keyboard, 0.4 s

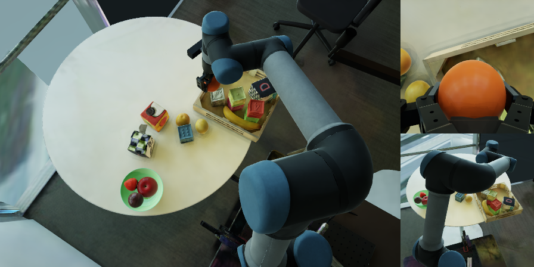R 49 846 447, 1 99 -11, 72 7 69, 63. Camera 983, 1 96 28, 100 -1 0

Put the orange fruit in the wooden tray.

> d61 r17 w18 k4 e9 l6 x39
